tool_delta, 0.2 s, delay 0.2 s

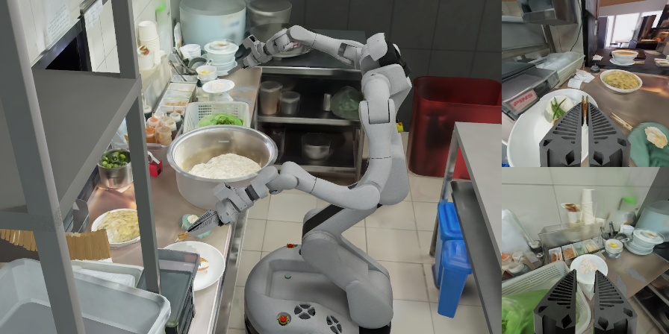R -83 1216 2759, -66 61 43, 55 0 84, 44. L -206 1367 1718, -83 51 -21, -23 4 97, 11. Base. Camera 1491, 0 54 84, 100 0 0

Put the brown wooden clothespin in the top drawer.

R500500500500500500501 L533454502493495506494 B500500500
